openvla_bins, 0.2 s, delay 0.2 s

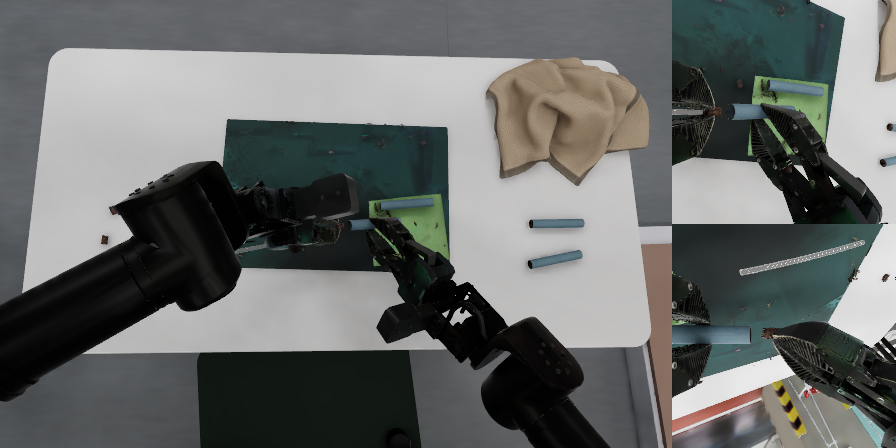R 66 4 782, -55 -62 57, 26 -77 -58, 17. L -5 4 742, 46 8 89, 15 97 -16, 5. Camera 850, 5 -17 -98

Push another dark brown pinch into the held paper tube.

128 128 128 128 128 128 29 135 128 132 128 128 128 3
